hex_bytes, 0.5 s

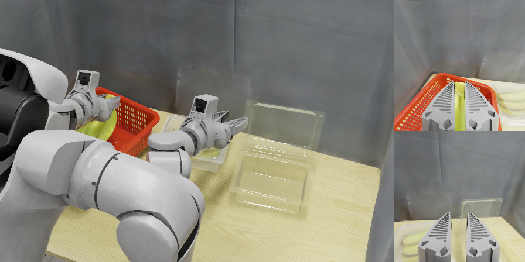R 102 866 972, 52 38 77, 85 -13 -51, 49. L -244 888 1078, 20 52 83, 97 0 -23, 29. Camera 1062, 0 68 73, 100 0 0

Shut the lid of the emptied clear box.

7FB7F981F7E58037BD9517AE8018388057F97F9EC8
